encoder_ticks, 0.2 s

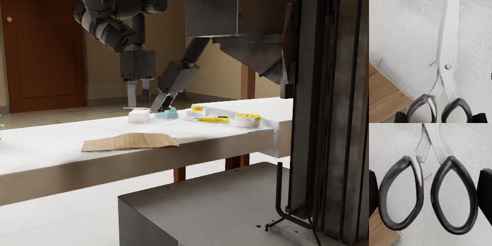R joints 148 -103 2 86 28 -81 -117, 386 35 89, 46 30 -83, 55 -83 1, 67. L joints -142 -112 151 -57 -36 100 -98, 437 82 104, 0 0 -100, 57 -82 0, 86. Camera -644 644 265, 81 -55 -19, -56 -83 0
3732,881,2074,3022,2371,1129,717,67,428,774,3764,1404,1638,3190,930,86

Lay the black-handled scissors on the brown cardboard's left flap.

3726,875,2080,3013,2368,1130,708,60,428,774,3764,1404,1638,3190,930,86
